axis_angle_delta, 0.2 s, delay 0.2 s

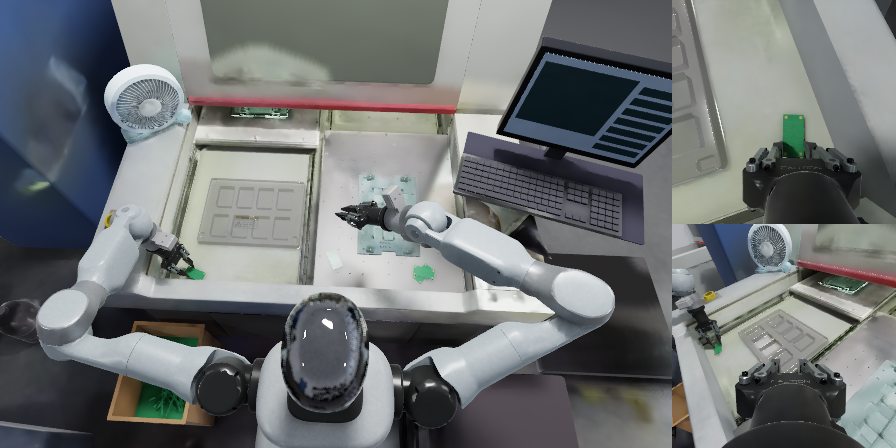R 490 -15 271, 41 69 -60, 77 -62 -17, 26. L 387 478 19, -9 -26 -96, -95 31 0, 33. Camera -104 -18 1301, 47 1 -88, 4 -100 1

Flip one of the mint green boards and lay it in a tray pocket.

right rotation: 0.32 0.71 -0.63 0.1; gripper: 2.6
left position: 0.0 0.0 3.3; rotation: 0.64 -0.76 -0.07 0.3; gripper: 0.0
